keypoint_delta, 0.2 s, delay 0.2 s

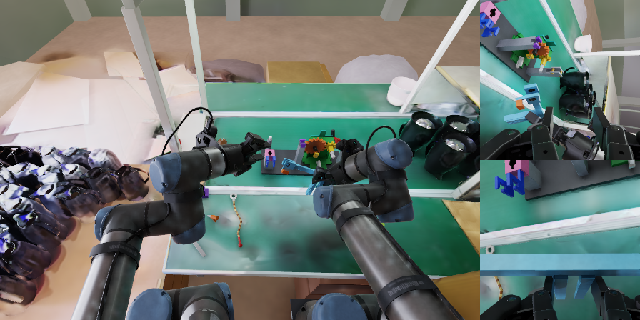R 274 693 486, -29 88 36, 93 35 -9, 37. L 61 505 464, 71 40 57, 36 -91 19, 40. Camera 914, -1 76 65, 100 1 0

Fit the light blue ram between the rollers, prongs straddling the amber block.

R506481570518486532447466538 L500500500500499500500499500
